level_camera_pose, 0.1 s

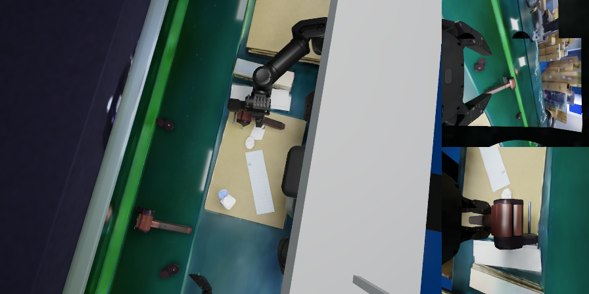R 186 1227 351, 18 98 -4, 18 0 98, 31. L -152 1066 -325, -66 59 46, 56 -1 83, 108. Camera 1308, 0 98 18, 100 0 0
R546807338518598496518500598031 L462767169434559546556499583108

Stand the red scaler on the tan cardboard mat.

R547808337519598496518500598000
